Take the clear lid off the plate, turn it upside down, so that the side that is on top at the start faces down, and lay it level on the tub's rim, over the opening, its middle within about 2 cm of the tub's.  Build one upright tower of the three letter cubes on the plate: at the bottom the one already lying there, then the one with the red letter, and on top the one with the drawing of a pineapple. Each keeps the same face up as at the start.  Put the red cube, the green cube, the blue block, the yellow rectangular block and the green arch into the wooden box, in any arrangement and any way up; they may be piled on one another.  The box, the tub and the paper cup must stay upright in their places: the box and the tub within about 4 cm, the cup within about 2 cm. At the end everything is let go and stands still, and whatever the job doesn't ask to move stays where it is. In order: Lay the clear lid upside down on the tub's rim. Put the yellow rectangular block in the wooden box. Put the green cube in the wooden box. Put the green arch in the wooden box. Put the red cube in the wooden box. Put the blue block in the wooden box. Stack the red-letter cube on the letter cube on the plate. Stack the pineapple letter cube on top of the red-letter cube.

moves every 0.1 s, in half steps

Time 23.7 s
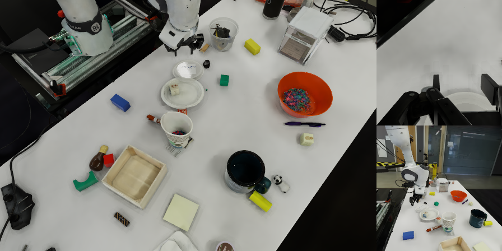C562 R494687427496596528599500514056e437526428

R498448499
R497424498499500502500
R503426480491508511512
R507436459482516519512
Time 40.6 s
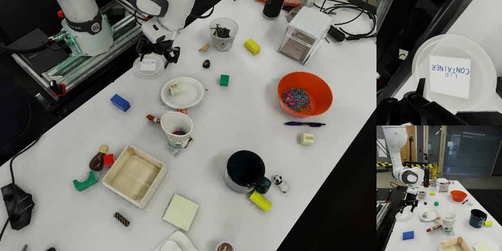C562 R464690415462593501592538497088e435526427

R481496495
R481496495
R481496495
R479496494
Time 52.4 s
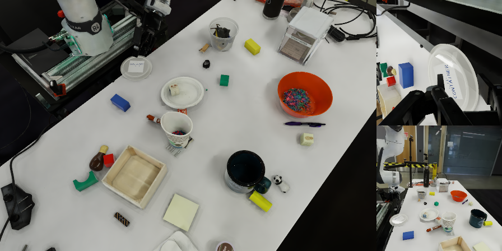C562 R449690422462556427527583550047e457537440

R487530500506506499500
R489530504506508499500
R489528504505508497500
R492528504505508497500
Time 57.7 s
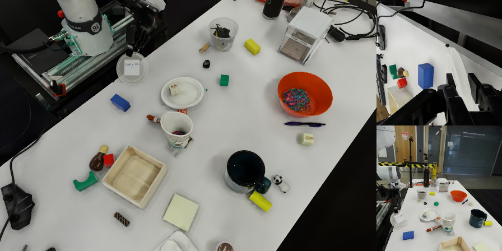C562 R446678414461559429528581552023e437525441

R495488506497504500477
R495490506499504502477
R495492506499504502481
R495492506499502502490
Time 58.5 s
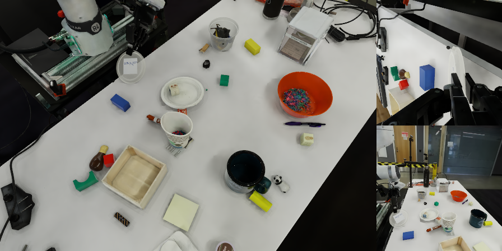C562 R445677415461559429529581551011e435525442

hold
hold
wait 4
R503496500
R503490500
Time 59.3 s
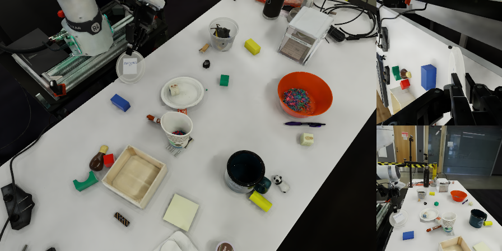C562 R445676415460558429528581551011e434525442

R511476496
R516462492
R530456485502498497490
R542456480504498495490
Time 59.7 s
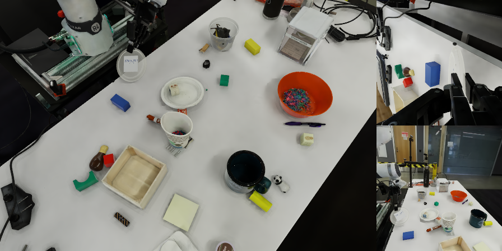C562 R447672414460559429528581551011e429523444

R560460473508496493490
R570464466511494493490
R584466462513494493490
R596468459515494491490
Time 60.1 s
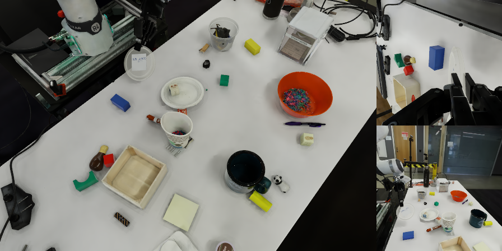C562 R456666410463562431528578555011e420521445

R598474460515494491490
R597480462515492491490
R579488468512492492490
R561496474509492492490
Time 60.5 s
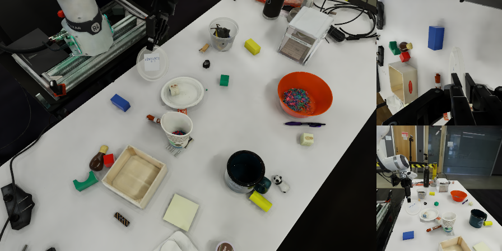C562 R467661406466567434529574560011e417521445

R543502481507494495490
R531506486504494495490
R524508489504496495490
R522510489504496495490
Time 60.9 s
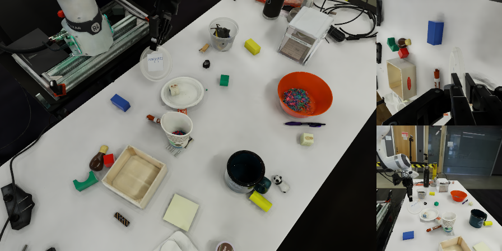C562 R469661405467568435529573561011e417521444

R519510489504496495490
R519510489502496494490
R515508491
R509506495
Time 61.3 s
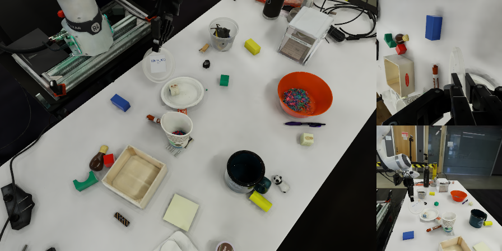C562 R472661404469569435530572563011e417521444

R504506498
R502506501
R499506502
R499506502
R499504502
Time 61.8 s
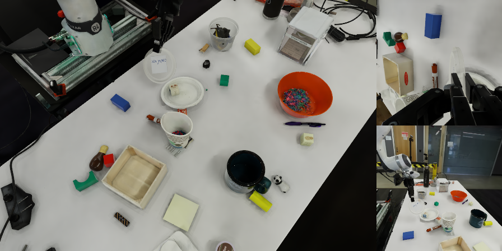C562 R472661404470570435530572563011e417521444

R499504502
hold
hold
hold
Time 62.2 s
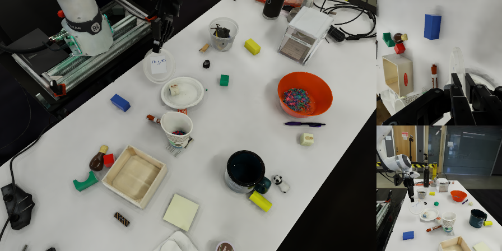C562 R472662404470570435530572563011e418521443

hold
hold
hold
R506496502503500500490
R508492503508498499490
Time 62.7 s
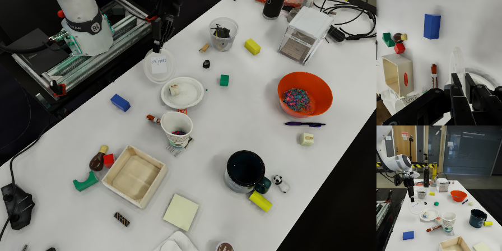C562 R472662404470570435531571563011e417521443

R523476513525498494490
R534460522542496490490
R548434530561494484490
R558414536573492479490
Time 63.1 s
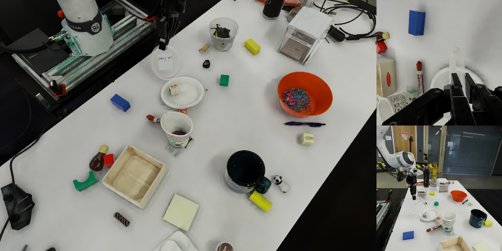C562 R478659406473583451534556576011e411520444

R562406541576488476490
R561408549575486473490
R559414557575486473490
R558422562577486474490
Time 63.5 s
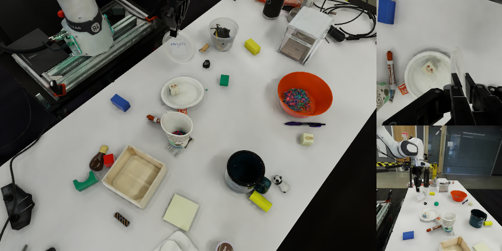C562 R488647410486598484538520591011e398521443

R559430564578486475490
R557434566577484477490
R559448570579484478490
R562462573579484478490
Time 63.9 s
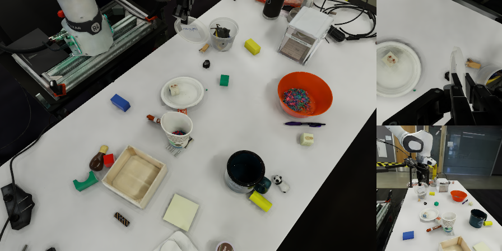C562 R497638415500598521535481592011e396521437

R565488572579484478490
R569508570579484478490
R573522568579484478490
R577530567577484477490
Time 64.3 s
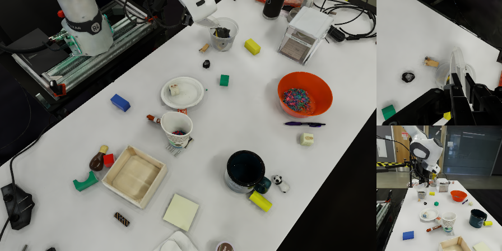C562 R505640423509582556528444578011e408521431

R581532565576484476490
R587534561577484474490
R589532558572486473490
R589532552571488472490
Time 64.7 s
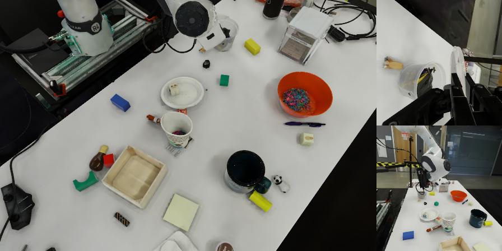C562 R513645431513556582518418553011e433526427

R582530545564490474490
R574526538560492473490
R564528533549492477490
R556528529540494478490
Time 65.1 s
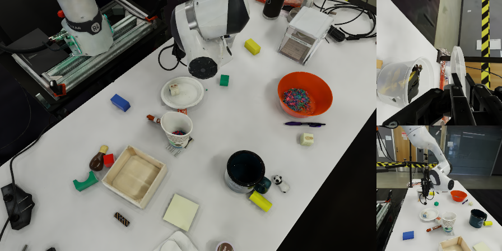C562 R520653435513533594511406532011e455538423

R547530525529496480490
R539528521522498482490
R535516517517500485490
R530504516514500486490
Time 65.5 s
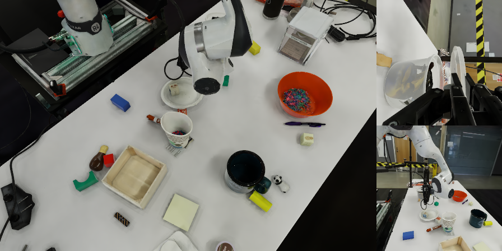C562 R522662436512526596509404525011e464546419

R529488515511500486490
R527476514511502486490
R526470516511502486490
R526466516511502486490
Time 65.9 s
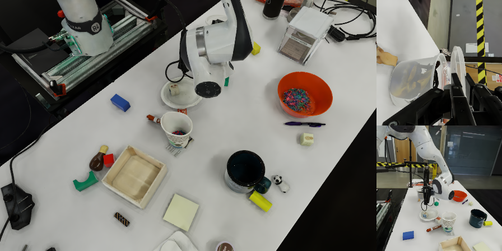C562 R522664436512526596509404525011e466548419

R525468517510502487490
R525468517510502487490
R519474515509502489490
R513482510505502494490
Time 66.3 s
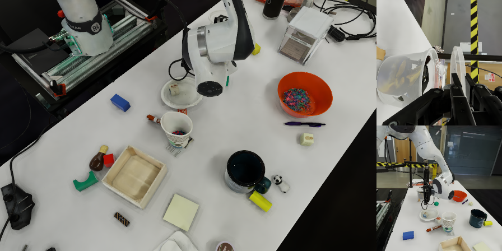C562 R525661438513522597504402521011e466549419

R505490504
R502496501
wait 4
R499502502
R499506502
R499522502
R499536502
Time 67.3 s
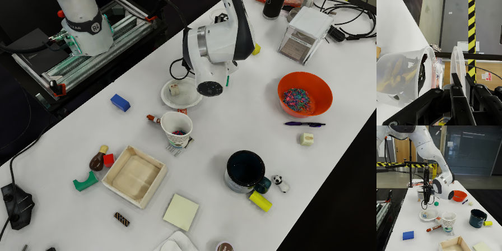C562 R525660438514520597503402520011e466549418

R499548502
R500556500
R503548500
R505540497
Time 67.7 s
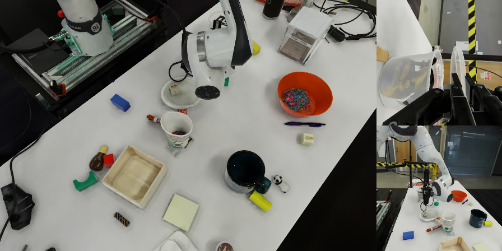C562 R524664439514519597504402519010e468551417

R507530495496500499514
R507522495496500499514
R507520495496500499514
R507520495494500501505
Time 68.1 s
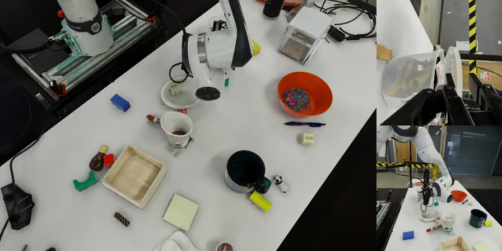C562 R525665439514519597503402519025e469552417

R505518497
R502514497
R501508498
R500504500
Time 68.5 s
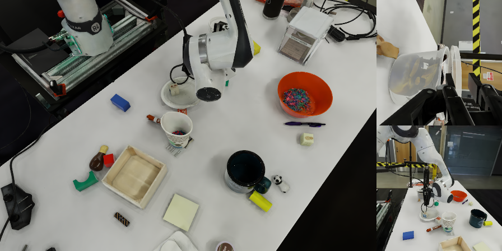C562 R525667439514521597504402521025e469553417

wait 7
R499500502497500500500
R499500502492500501500
R500498500475500503500
R499498502457498506500
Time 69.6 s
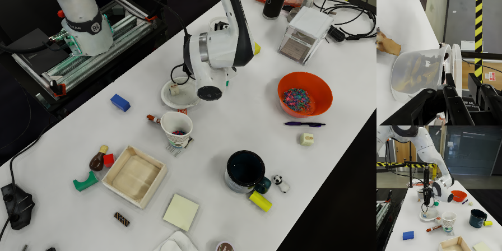C562 R527668438515525596503403525024e468551419

R493496502441498510500
R485494503433498513500
R478490503443500514500
R471484505454500512500
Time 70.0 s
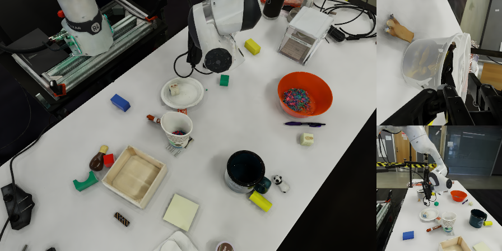C562 R529669438513552584505415552024e461541427

R466482498474500510500
R465482490485500509500
R466478473494500508500
R465476457497500508500
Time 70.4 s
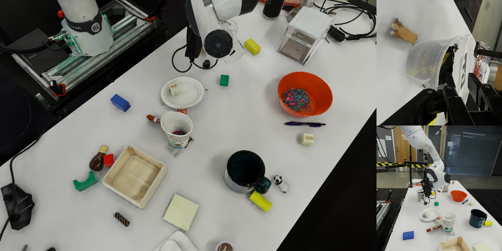C562 R528668436513560579507420559024e456537429

R467468445498500506505
R469460440501500506505
R477460449501502508506
R485462460498504512500
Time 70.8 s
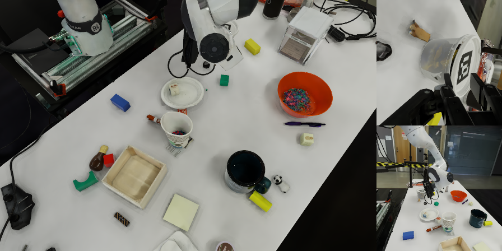C562 R526666428514562577508422561031e455536428

R510474485491512521509
R529486502482520529508
R553500514469530539513
R568508523461536546509
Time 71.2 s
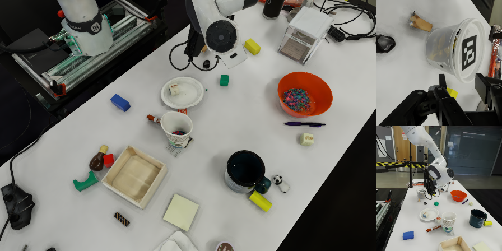C562 R532666426515571569526430566045e454535430

R579512529456540549514
R583514528453544550509
R584516523452546551514
R584522516452548551509
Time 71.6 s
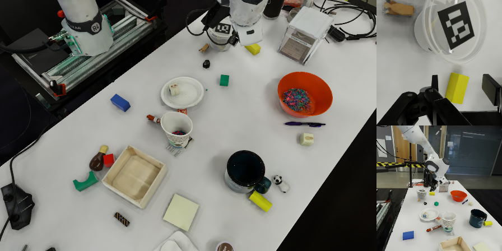C562 R545667432509587548555455571062e455536439

R585530509452548551513
R587538500450548550508
R579544494455542544508
R569546491459536539500
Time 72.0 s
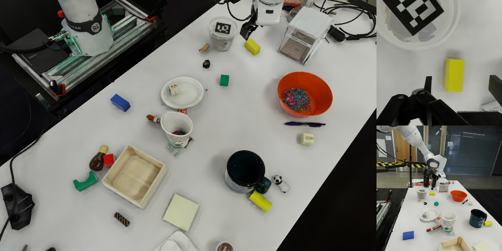C562 R558671436499596528577483562075e463542447

R543558491470526532500
R523568490477518525500
R503576490485510519500
R491578493490506515500
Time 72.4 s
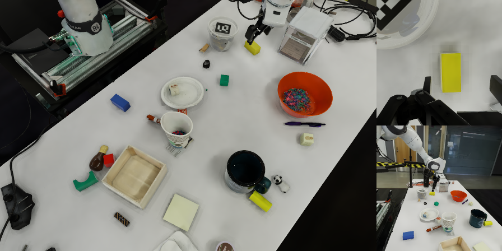C562 R562681437492598520583495556076e471551452

R489564494493504512500
R493552499495504509500
R498530499496504505500
R501516498
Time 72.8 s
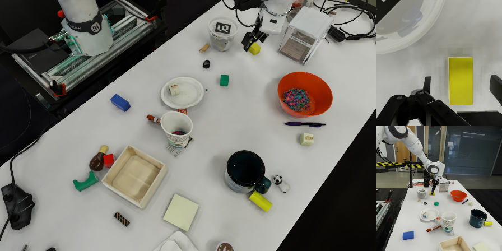C562 R561689437489598517583499556076e474556453

R502506497
hold
hold
hold
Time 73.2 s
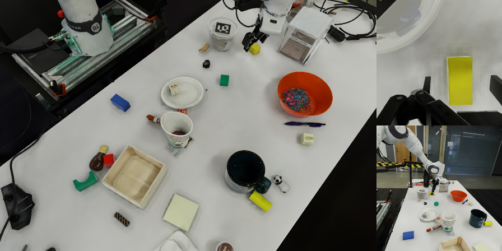C562 R561689437489598517583499556076e474556454

hold
hold
hold
hold
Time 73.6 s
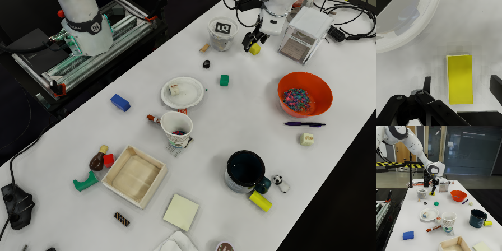C562 R562689436489598517584500554076e474556454

hold
R497498500
R496496502
R496496502
R496498502
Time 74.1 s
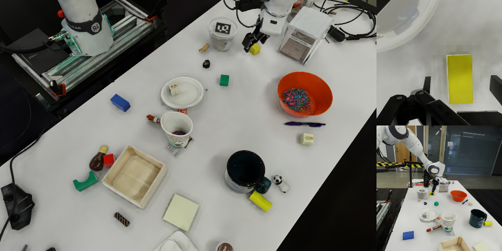C562 R562689436489598517584500554076e474557453

R497498500
hold
hold
hold
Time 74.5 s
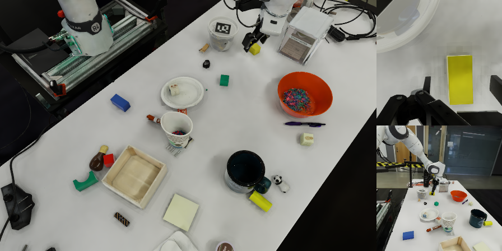C562 R561689436489598517584500554076e474557453

R498498499500498500460
R498498499500498500460
R498498499500498500460
R499498502500500500460
